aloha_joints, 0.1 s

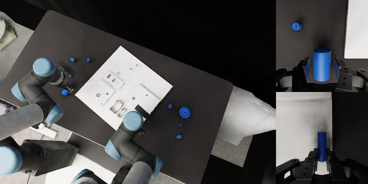R joints -191 -90 145 -144 -90 8, 346 -181 36, 0 0 -100, -33 -95 0, 13. L joints -202 -87 136 -139 -90 -5, 400 231 53, -1 0 -100, -29 -96 0, 41. Camera 269 -231 1130, 22 9 -97, 39 -92 0
[-3.529, -1.510, 2.376, -2.425, -1.574, -0.093, 0.48, -3.337, -1.578, 2.523, -2.509, -1.568, 0.136, 0.16]

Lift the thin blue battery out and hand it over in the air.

[-3.530, -1.549, 2.356, -2.368, -1.572, -0.093, 0.48, -3.337, -1.641, 2.498, -2.421, -1.568, 0.136, 0.00]
